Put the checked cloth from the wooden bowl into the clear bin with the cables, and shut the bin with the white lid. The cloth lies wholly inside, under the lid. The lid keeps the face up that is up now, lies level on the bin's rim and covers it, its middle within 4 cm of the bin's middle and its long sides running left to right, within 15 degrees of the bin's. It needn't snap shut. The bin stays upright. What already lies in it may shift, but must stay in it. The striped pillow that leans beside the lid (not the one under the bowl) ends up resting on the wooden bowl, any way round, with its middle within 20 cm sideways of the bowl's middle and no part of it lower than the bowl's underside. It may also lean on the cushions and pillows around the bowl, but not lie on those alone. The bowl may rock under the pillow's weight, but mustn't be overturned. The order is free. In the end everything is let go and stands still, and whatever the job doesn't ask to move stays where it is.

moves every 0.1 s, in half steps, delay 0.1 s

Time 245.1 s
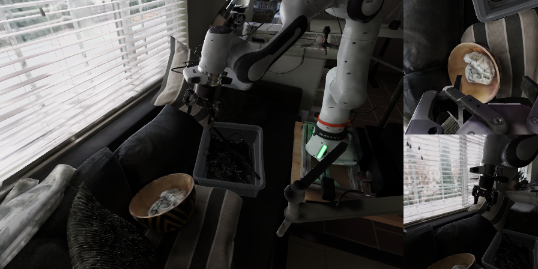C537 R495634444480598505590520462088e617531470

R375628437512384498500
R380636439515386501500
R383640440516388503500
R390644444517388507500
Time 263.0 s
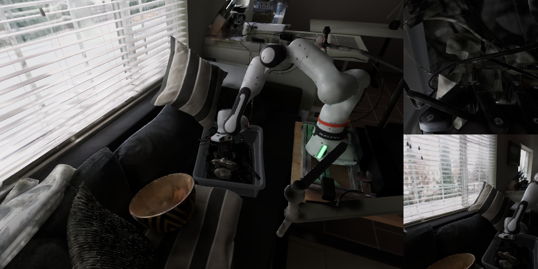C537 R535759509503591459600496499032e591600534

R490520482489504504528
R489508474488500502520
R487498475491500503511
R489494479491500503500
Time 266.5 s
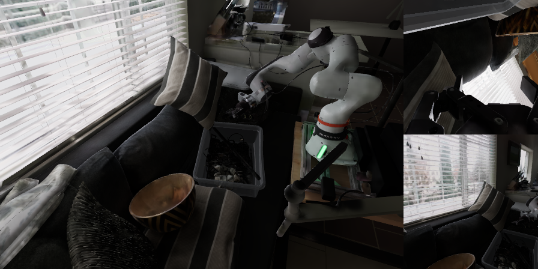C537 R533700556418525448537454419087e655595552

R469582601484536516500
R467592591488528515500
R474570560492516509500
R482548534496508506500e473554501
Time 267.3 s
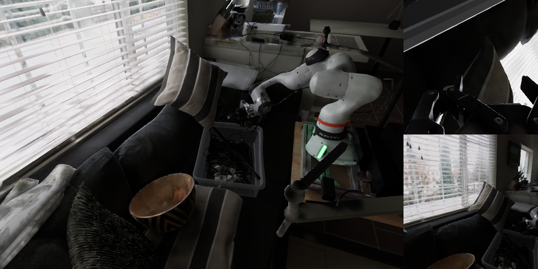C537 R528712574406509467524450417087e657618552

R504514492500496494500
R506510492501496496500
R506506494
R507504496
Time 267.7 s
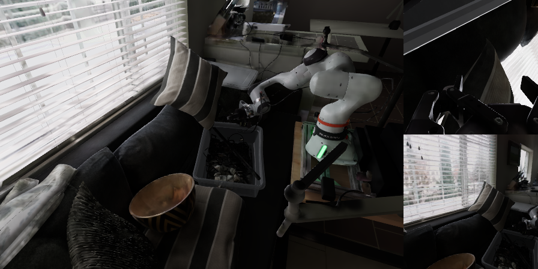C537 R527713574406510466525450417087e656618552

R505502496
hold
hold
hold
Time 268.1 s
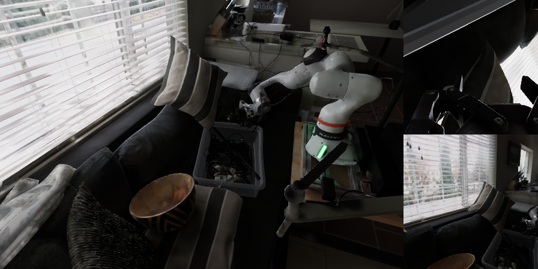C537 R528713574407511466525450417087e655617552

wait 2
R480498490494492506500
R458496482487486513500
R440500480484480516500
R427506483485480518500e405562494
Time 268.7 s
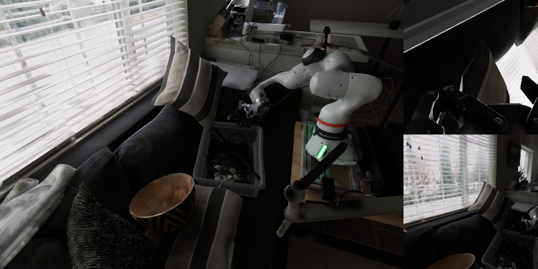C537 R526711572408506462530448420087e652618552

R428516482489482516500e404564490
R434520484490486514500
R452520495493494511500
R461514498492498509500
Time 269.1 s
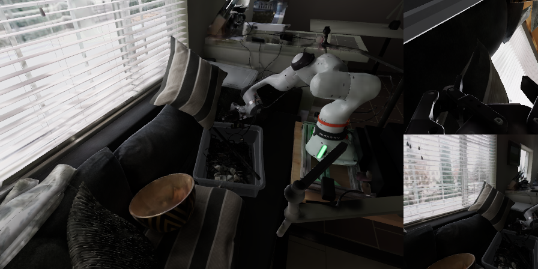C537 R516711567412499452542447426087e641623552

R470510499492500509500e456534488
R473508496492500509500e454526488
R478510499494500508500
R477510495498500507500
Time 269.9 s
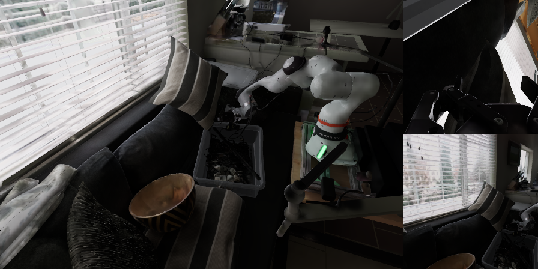C537 R510711565414492450546445430087e631626550

R487514492502500506460
R492512494501500504460
R499510498501502504460
R501510497499502504460
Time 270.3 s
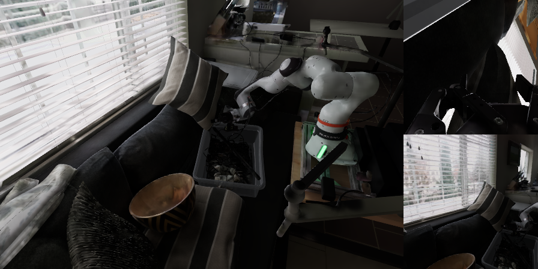C537 R508712564414492449547445430074e627626550

R502510499499502504460
R502508499499502504460
R501508497
R499508498
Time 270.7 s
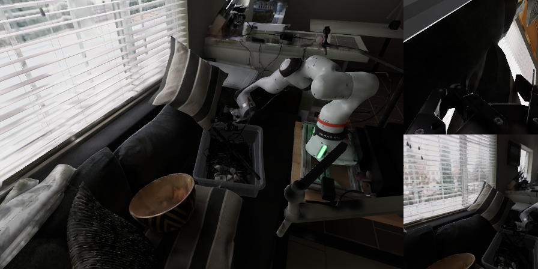C537 R508712564414491449547446430073e627627549

R499506498
R499506498
R499504498
hold
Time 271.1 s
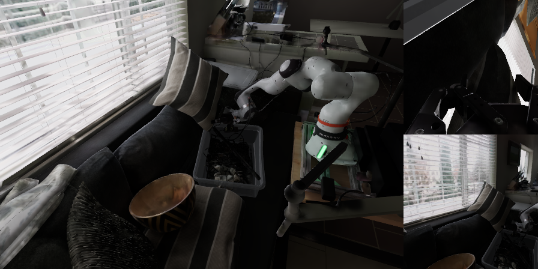C537 R508712564414490450547447430073e627628549

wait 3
R501496496
R504492492
R511480484
R517468475e511444515
R526458464e519422519
R535448459
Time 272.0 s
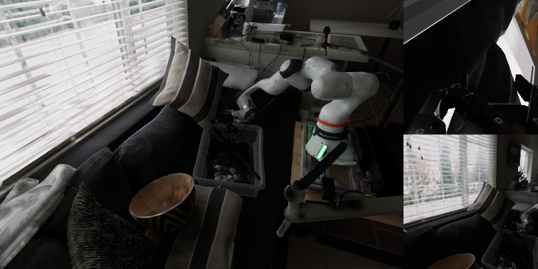C537 R508712563414488451547446431073e628627549

R542440454505498496490
R549432456507498496490
R552428455508498497490
R555426452508500497490
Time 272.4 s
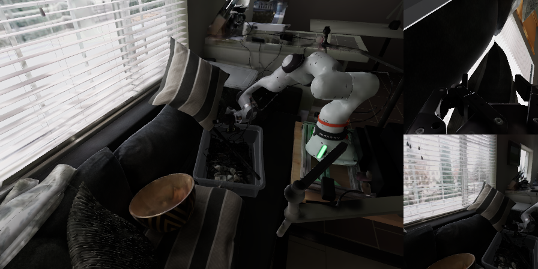C537 R511707557414488450548445432071e630620551

R556426447508500497490
R555428445508500497490
R555424444508500499490
R551422445508500499490
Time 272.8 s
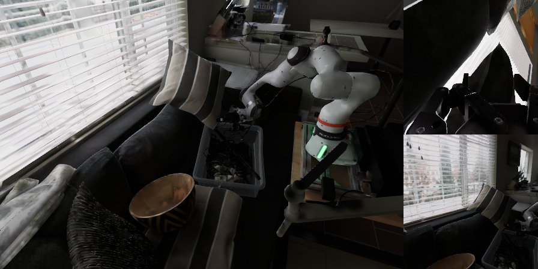C537 R517701551414488450547444432069e636611553

R548414448511500501490
R545410451513500502490
R540402457514500504490
R537398460516500503490
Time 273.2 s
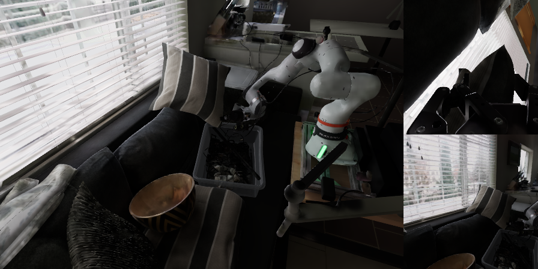C537 R521693545414487450548445432067e640602553

R535394465516500505490
R532394468518500504490
R532394468518500504490
R532398468518500504490
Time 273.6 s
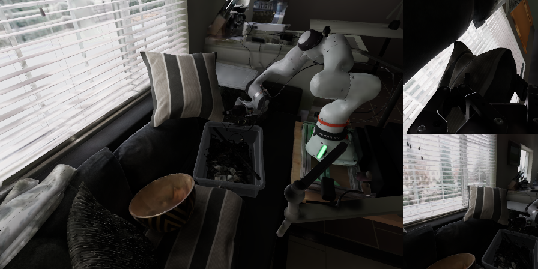C537 R524681542415486450549448430065e645592552

R532402470518500502490
R530404471518500502490e518386458
R529414473518500502490
R529424473516500503490
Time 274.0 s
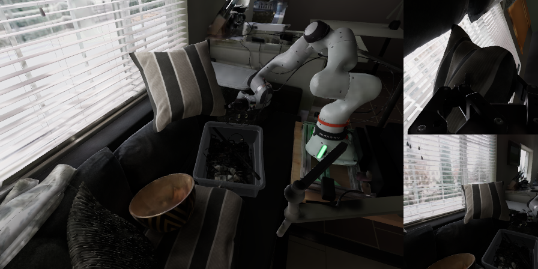C537 R525670540415486450551453428064e648581549

R526438477513500502490
R525448481511500502490
R521462487509502501490
R518472492507502502490
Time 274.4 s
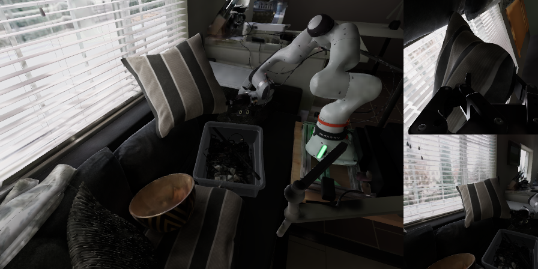C537 R527663537415487448551456427062e648574546

R515476495507502502490
R513480496507502502460
R513480496507502502460
R513480496507502502460
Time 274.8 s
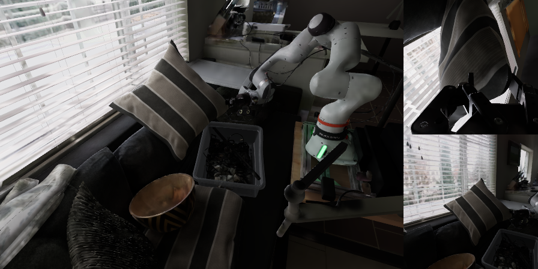C537 R527662537415487449552457426052e649573546

R500500500500500500460
R500500500500500500460
R498506501498500501466
R498506501498500501476
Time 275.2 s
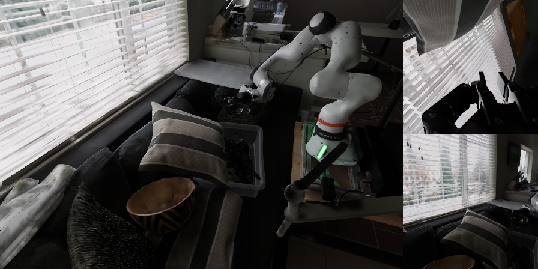C537 R528660537415487449552459425020e649571545

R498508501497500499485
R498508501497500499495
R498508501
R498510501
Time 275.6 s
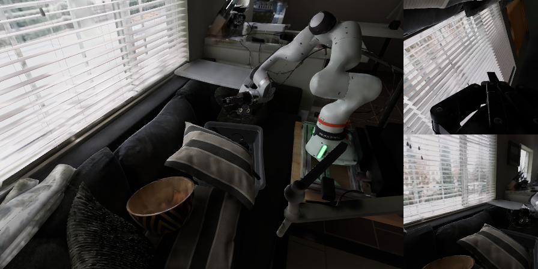C537 R528660537415486449552460425000e649571545

R498508501
R498508501
R498508501
R493514504467494477521
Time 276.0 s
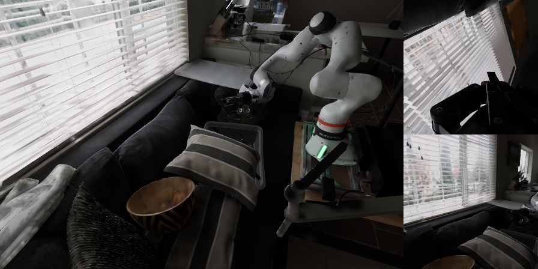C537 R528660537415486449552459425000e649571545

R490518508437488458521
R485520511415482442538
R480520517404480435529
R477518520399478433537
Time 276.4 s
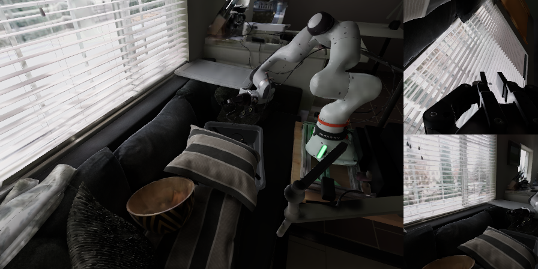C537 R527663537415488449544429444026e647572545

R475518521397478431528
R475520521397478431534
R475524521396478430525
R475530519396478430527
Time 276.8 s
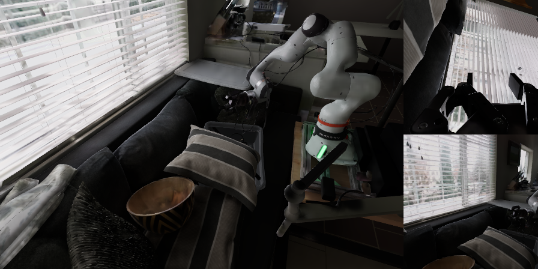C537 R525665539416489446517402493062e641573546

R473534520396478430518
R468540519395478428512
R467546520395478428500
R464552518397478425500
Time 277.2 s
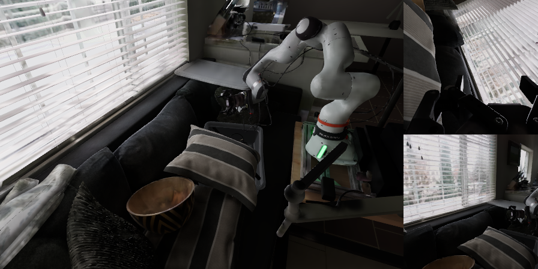C537 R521669542418490444480413544087e635576547

R463556517397478425500
R463562517397478425500
R464566518396478423500
R467572520398478423500
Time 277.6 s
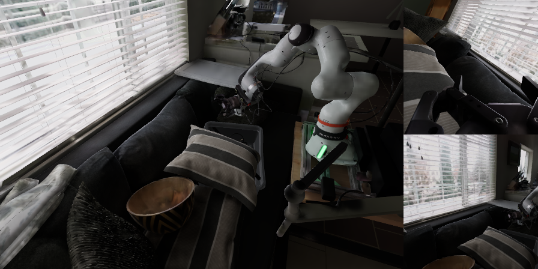C537 R516675544419491442450459576088e628582548

R468578519398478423500
R471586520399478420500
R475594519399478420500
R477602518399478420500
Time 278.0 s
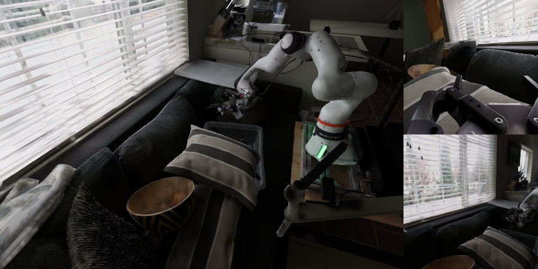C537 R511684546421491440440523576088e621592548

R479606518401478419500
R479614518404478421500
R479620518406478422500
R478624516421480434500
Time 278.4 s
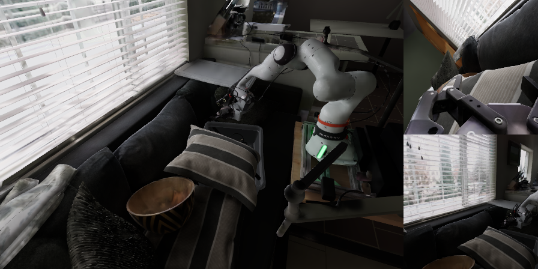C537 R507697549422492438455576546088e614605548

R479626511435482444500
R485598507458486463500
R495568504476490479500
R501542504488492489500
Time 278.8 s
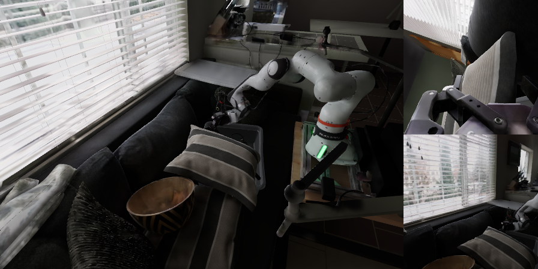C537 R504710550423491436475595517088e610621545

R506526504495492491500
R508518504497494492500
R508518499498494494500
R507516496499494496500
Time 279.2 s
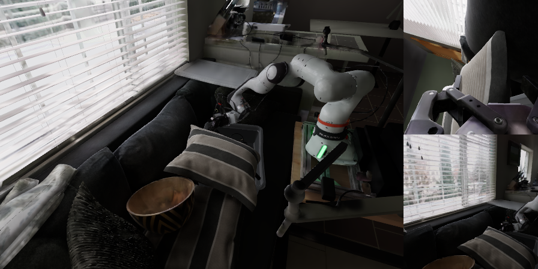C537 R503712551424491435477596514088e609626543

R504514494
R503510497
R501504497
hold
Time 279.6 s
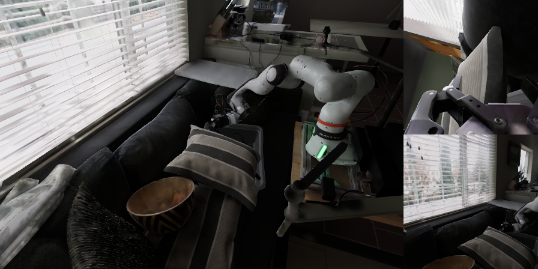C537 R504714551425492434478597512088e609628543

hold
R501496502
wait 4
R486498503487502492500
R473498507475502483500
R460500512464502476500
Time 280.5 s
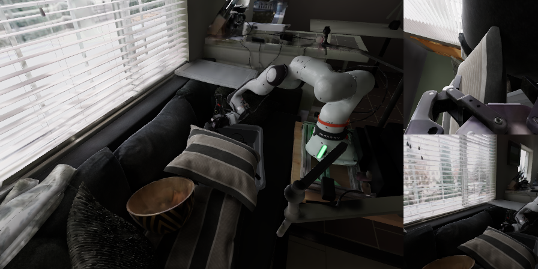C537 R504714551426492434480598510088e609628543

R446500514458504476500
R439500506464506481500
R438500498470506487500
R441500488480508492500
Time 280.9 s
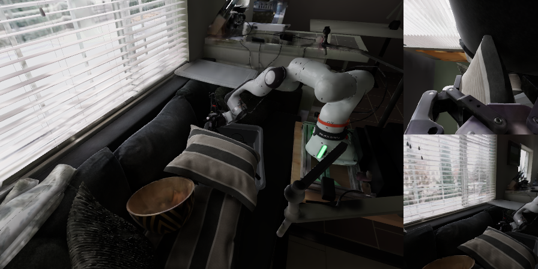C537 R498714551426490434493600493088e607631541

R442498484489508498500
R444498485493510498500e470508479
R450500489496510499500e470504480
R457504491497508499500
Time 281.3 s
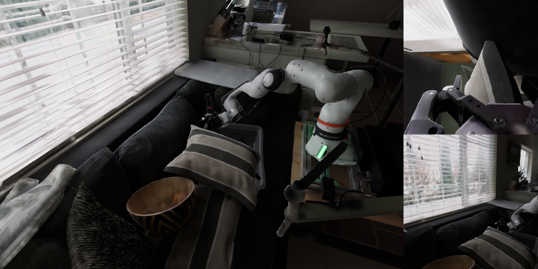C537 R492712546425487435495599486088e603633538

R470506498499506498500
R475504502499506498500
R479504505499508498500
R479504505499508498500
